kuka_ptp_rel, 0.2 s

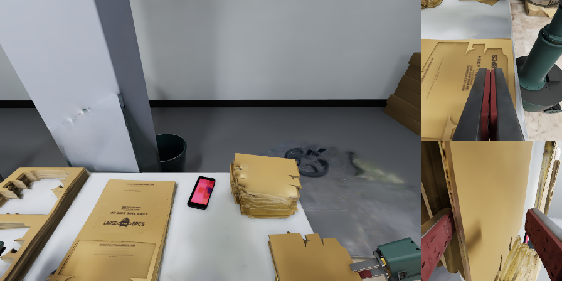R joints 136 -33 40 76 126 -72 -5, 443 -408 63, 0 84 -54, 1 54 84, 50. L joints -91 -58 58 -127 -105 110 58, 355 398 195, 3 -84 -55, -100 -3 0, 0. Base. Camera 204 -1 682, 81 0 -58, 0 -100 0

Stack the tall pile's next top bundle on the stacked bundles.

R: PTP_REL {A1 0.16, A2 0.30, A3 -0.01, A4 -1.53, A5 0.35, A6 -1.39, A7 -1.19}
R: GRIP(50.3)
